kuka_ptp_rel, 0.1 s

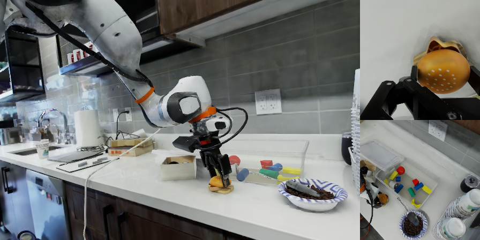R joints -5 24 -14 -120 0 154 15, 597 -208 27, 14 -13 -98, 54 84 -4, 71. Camera 0 -520 279, 80 60 -6, 59 -80 -10

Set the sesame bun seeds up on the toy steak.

PTP_REL {A1 0.03, A2 0.04, A3 -0.04, A4 0.11, A5 -0.03, A6 -0.20, A7 0.08}
GRIP(31.3)
